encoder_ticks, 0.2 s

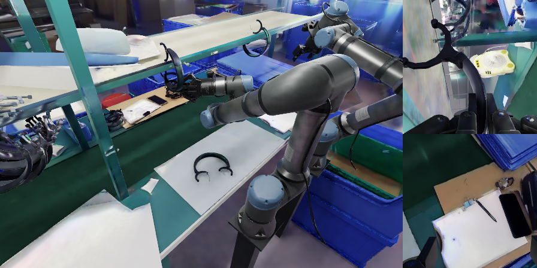R joints -102 -54 -113 -76 81 14, 294 -496 422, 41 -25 -88, -50 -86 1, 87. L joints -101 -91 -128 29 140 84, 504 229 420, 76 63 -12, -13 -3 -99, 11. Camera -170 732 842, 56 -55 -63, -70 -72 0
882,1431,766,1188,2969,2212,87,903,1010,595,2373,3637,3008,11

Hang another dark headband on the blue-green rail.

882,1431,766,1188,2969,2212,87,905,890,638,2574,3635,3009,0
